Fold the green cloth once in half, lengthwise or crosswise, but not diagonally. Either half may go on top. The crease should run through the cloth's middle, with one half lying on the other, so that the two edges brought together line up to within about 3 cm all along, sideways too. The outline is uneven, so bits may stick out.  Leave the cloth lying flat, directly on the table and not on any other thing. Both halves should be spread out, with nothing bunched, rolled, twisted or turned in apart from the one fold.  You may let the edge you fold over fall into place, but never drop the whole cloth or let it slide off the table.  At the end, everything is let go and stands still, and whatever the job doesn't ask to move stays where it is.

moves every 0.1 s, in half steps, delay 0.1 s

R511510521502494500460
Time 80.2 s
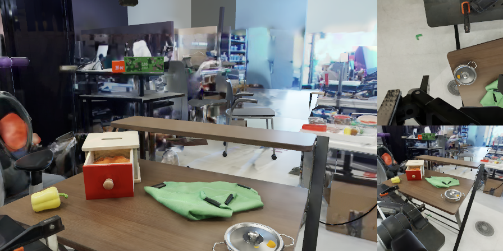C513 R494483329523597489434524571089e388405257

R523520540502490502460
R536532563504484504460
R547540578504478504468
R552542588506476506478
R543530569504482506487
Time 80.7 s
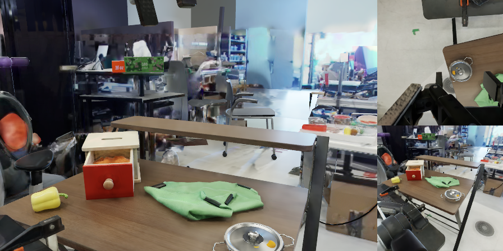C513 R497488336524597492429523567053e393403261

R545530569504482506500
R547528574506480506500
R550532582508478507500
R541524565506484506500
R543530567506482506500
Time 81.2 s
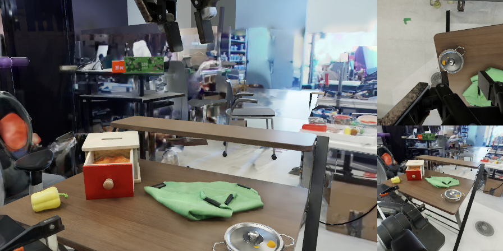C513 R503495348522598496422520559045e405400270

R547532574506480504500
R550538582506478504500
R541528565506484504500
R543532569506482504500
R547534574506480504500
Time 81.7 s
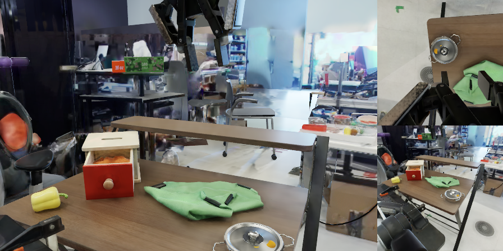C513 R509502358519598500416516551045e415399279

R550540582506478504500
R541530565504484504500
R545536567506482504500
R549538572506480504500
R553542578508478505500
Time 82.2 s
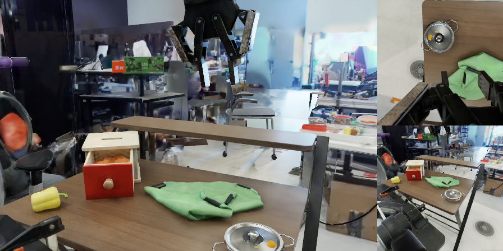C513 R515508369516599504410513542045e425401289

R544534563506484502500
R545538565504482502500
R547542572506480502500
R550546580506478502500
R541536565506484502500
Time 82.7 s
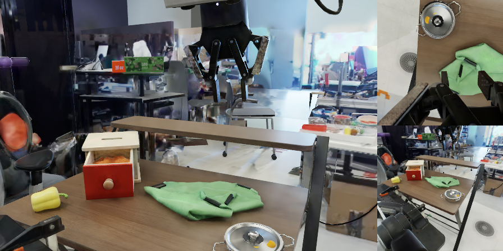C513 R521516379513599508406510533045e433404298

R543542567506482502500
R543544573506480502500
R546550580508478503500
R539540565506484502500
R543546565506482502500
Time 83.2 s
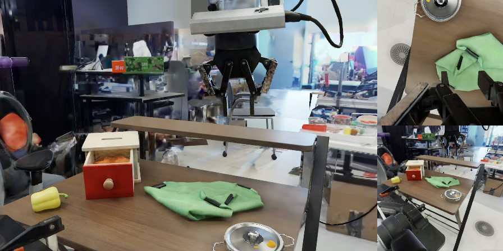C513 R526524390510599511403507523045e442410308

R545550567508480503500
R549556574510478503500
R542544561508484503500
R544550561508484503500
R543554565508482503500
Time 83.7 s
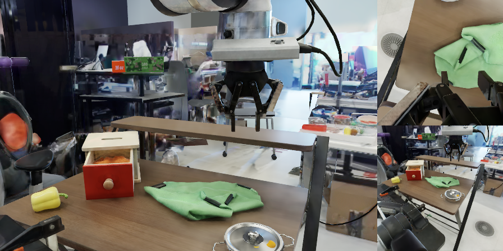C513 R532534399506599513401505513045e450418315

R545560571510478505500
R538548559508482503500
R538554557508484505500
R538560557508484505500
R538562561508482505500
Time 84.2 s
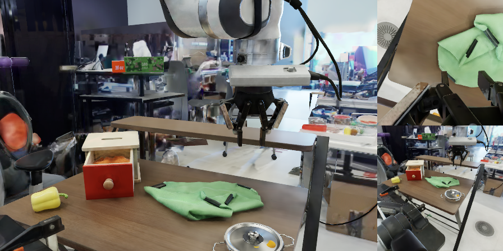C513 R537544407504599516400503503045e458428322

R532552550506486504500
R529550544506490504500
R523544538504494504500
R520538531504494504500
R518532529504496502500
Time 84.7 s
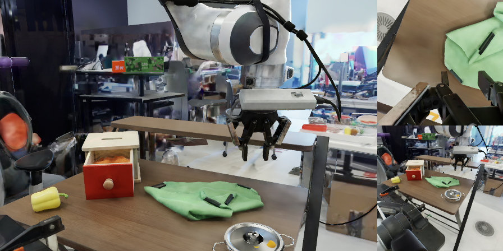C513 R541555414502598518400502497045e464439326

R514526525
R513520521
R513516519
R513514519
R511514519
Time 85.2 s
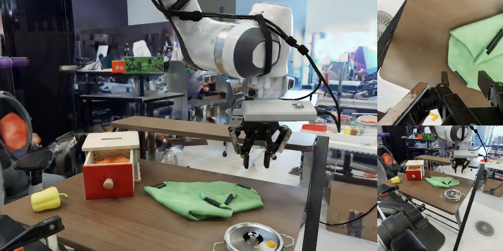C513 R542560417501598518400502497045e466444328

R511516519
R509510515
R507506513
R505502510
R503498508
